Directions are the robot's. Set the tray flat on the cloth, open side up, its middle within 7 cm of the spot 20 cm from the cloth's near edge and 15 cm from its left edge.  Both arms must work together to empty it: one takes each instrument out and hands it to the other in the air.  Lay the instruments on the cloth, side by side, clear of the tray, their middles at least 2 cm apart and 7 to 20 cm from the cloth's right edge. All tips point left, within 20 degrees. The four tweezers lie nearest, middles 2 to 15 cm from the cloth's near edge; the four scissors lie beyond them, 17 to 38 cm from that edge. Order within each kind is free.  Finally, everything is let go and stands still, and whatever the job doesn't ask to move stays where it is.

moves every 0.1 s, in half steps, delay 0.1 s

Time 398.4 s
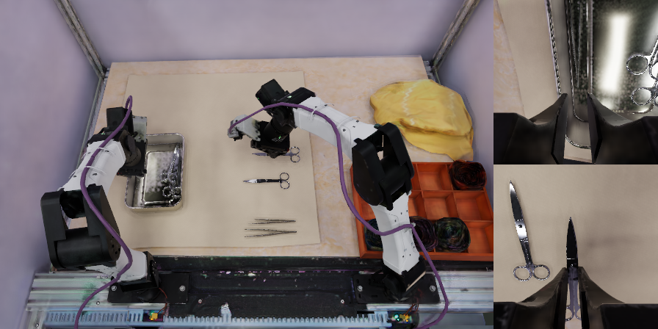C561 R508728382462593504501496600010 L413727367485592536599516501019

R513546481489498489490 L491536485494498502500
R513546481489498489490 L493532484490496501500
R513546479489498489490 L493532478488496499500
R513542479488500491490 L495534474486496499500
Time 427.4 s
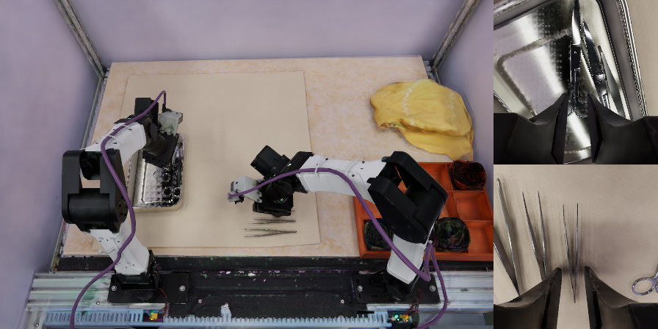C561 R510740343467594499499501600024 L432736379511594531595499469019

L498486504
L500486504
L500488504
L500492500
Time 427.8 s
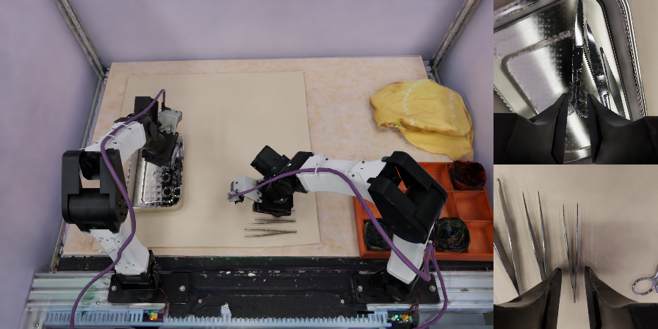C561 R510740343467594499499501600024 L432735380510594531595500470019

L500496496
L500498496
hold
hold
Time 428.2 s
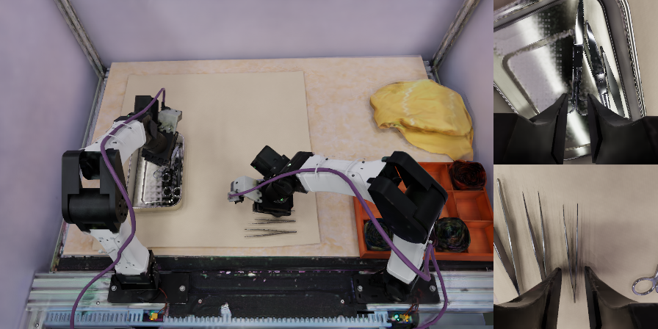C561 R510740343467594499499501600024 L432735379510595531596500471019

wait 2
L500500506502506500500
L497500510504510500500
L499500510504510498500
L499500510504510498500
L499506516506508498500
L499510522508508498500
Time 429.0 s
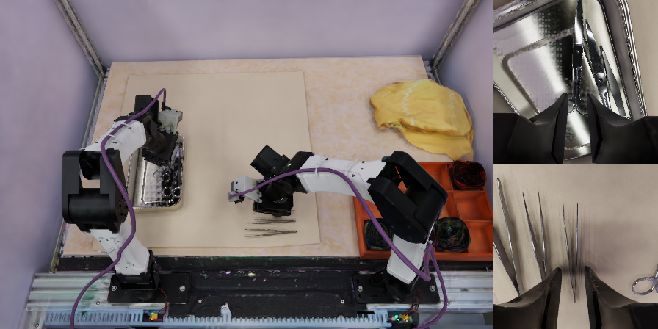C561 R510740343467594499499501600024 L432735379510595530595500469019

L501514524510506499500
L501518518506506498500
L500524508502506498500
L500530498498506498500
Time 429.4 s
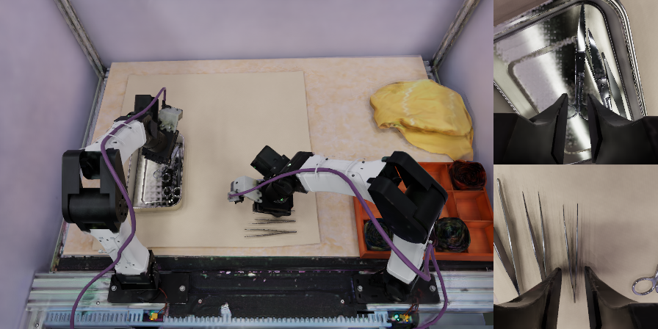C561 R510740343467594499499501600024 L432734381510594533595501469019

L500530494496506498500
L500528494498506498500
L500526492498506498500
L500524492498506498500
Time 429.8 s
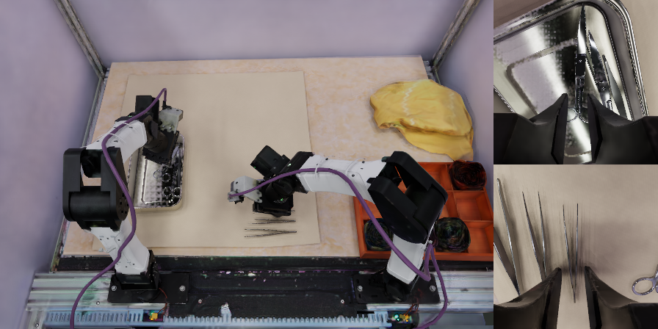C561 R510740343467594499499501600024 L432736381510594533595501469019

L500522494498506498500
L500520496498506498500
L500520496498506498500
L500518496
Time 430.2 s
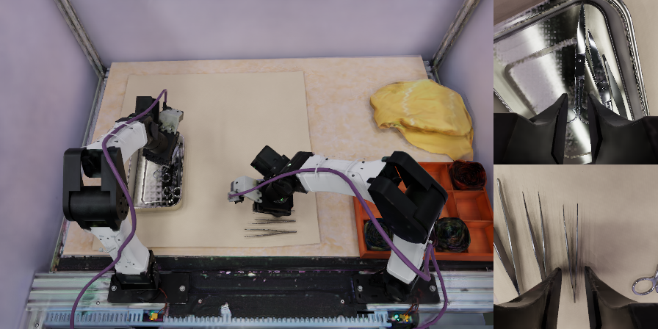C561 R510740343467594499499501600024 L432737381510594532595501468019

L500512496
L500504500
hold
hold
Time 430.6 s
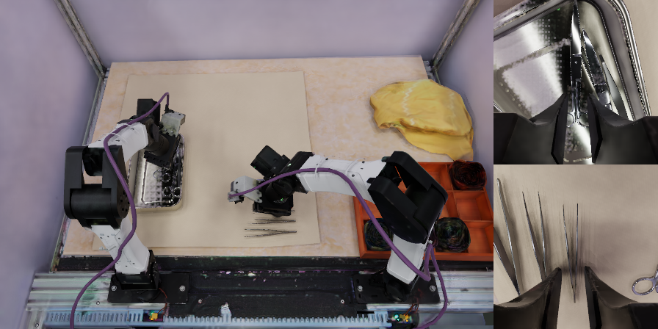C561 R510740343467594499499501600024 L432739381512594531594500465019

hold
L498500498500498500482
L498500498500498500482
L498500498500498500490
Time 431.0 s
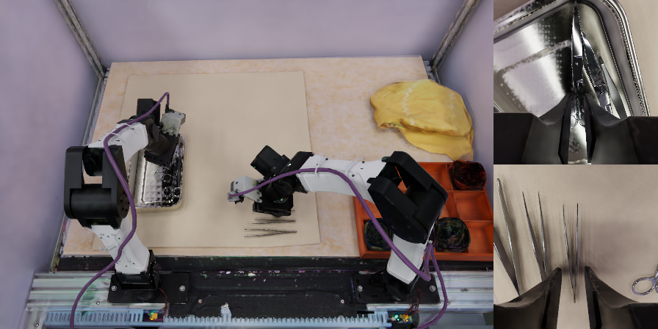C561 R510740343467594499499501600024 L433739381512594532594500465010

L498500498500498500492
L498500498500498500492
L498500498500498500492
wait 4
R496482504504500504511 L498478494506498500492
R492462508507500510511 L499456490514498501492
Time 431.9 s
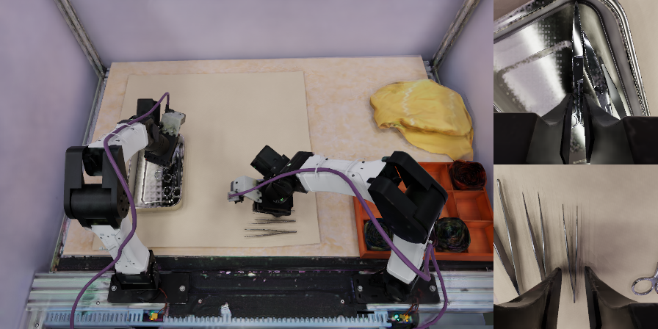C561 R510740343467594499499501600026 L433739381512594532594500465009

R489434513507512518508 L501408486520498499492
R487408519505522524500 L500362492528498500492
R486416527496540536500 L529346514539488480492
R486434533488554543500 L557358523542480460492
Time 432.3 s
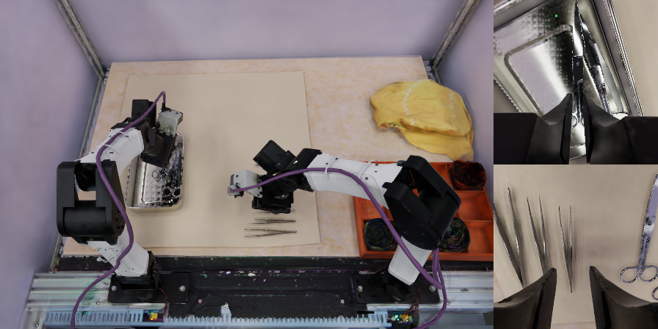C561 R508730345459591504503497600035 L433729378512591539594502465009

R490458539481564551500 L584392531542474438492
R488472537477566555500 L602420532538474426492
R486474531473562559500 L615434529535480416492
R482466535474560565500 L620424531537484410492
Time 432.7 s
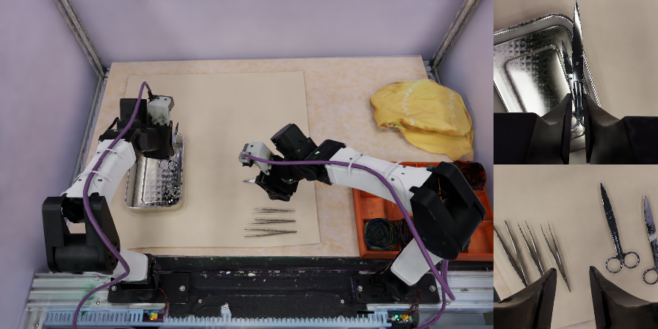C561 R508722352443581514532506595035 L441716379526578556596485477009

R480452541474558571500 L628402533539494406492
R481442545476554575500 L631386529541500404492
R483432547474550577500 L631372519538510402492
R485426547476546579500 L630366507534518402492
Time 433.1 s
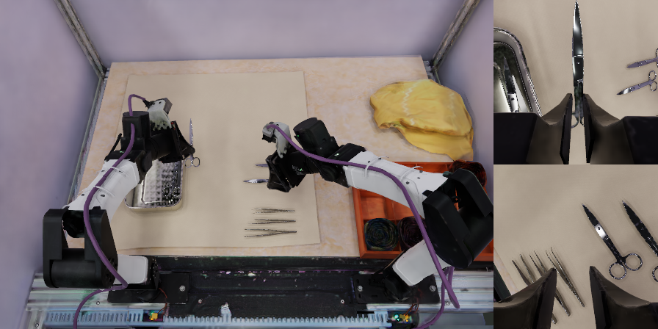C561 R507716358427564525553529580035 L456712380548557566585450481009

R492420542473540583500 L627360489530528402492
R498414540475536585500 L626356475526536403492
R506402538475528589500 L623356455519548409492
R512392537477522591500 L620362441515556415492
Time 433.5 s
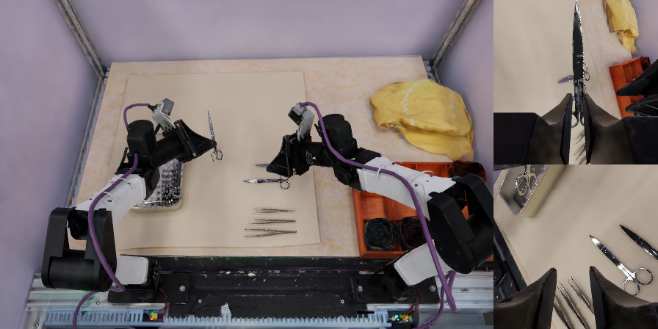C561 R508707365416541536554557561035 L472701378572525565554421471009

R520380529477514593500 L612372430510560428492
R529378522479508593500 L607382422510562438492
R529386510479498587500 L596400433511550455492
R530400500479490579500 L589418449512538467492
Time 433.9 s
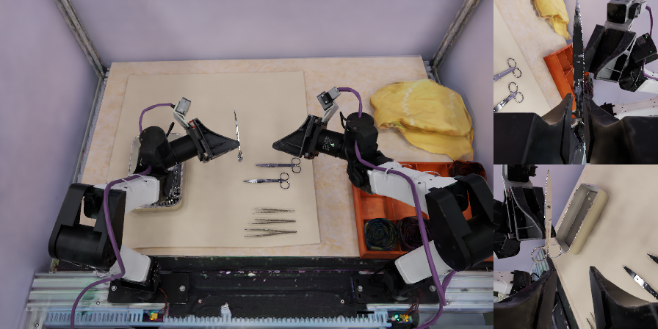C561 R512691372410509544531582548035 L489690369590499543516408464009

R505424490485486559500 L570436472511520479492
R481444483490488543500 L555444491513510485492
R473468482495490526500 L534450506513502489492
R473484486497494516500 L519456515513496491492
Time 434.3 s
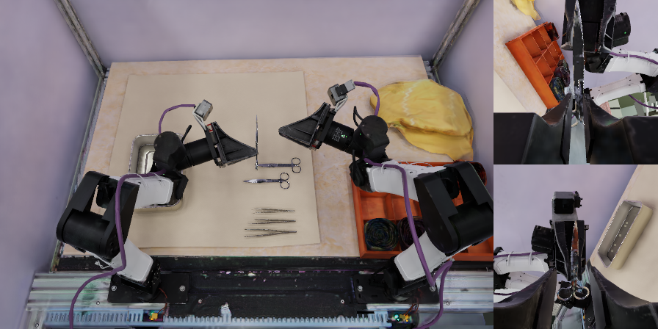C561 R513680372409488540506591541035 L499686362595491530503407463009

R476494499499500510500 L511462519510494493492
R476498507502504508500 L511464517510494493492
R471498510502506506500 L511464515510496493492
R469498512502506504500 L511464515510496493492
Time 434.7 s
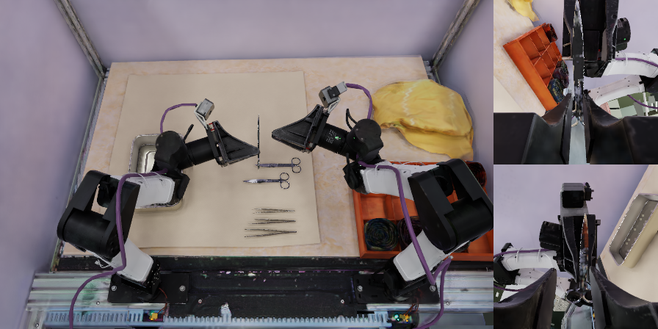C561 R508679370408485536501592540035 L499685362595491530503407462009

R469498514502508504500 L509468513510496495492
R469500516502508504500 L506480508506498496492
R473510516500508502500 L502492504
R479512517500508500500
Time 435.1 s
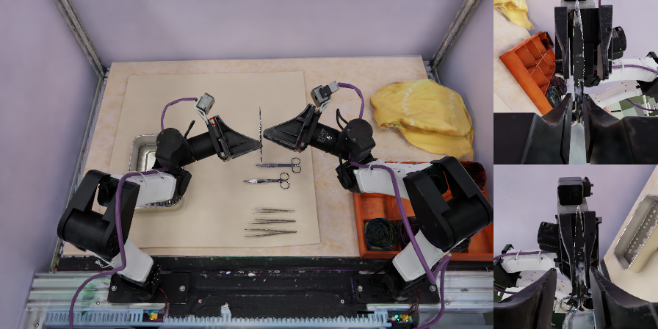C561 R503677369408483536499591541035 L501681364594487531501409458009

R489510517500508500500
R495510516502508500500
R497510516502508500500
R497512514502508500500
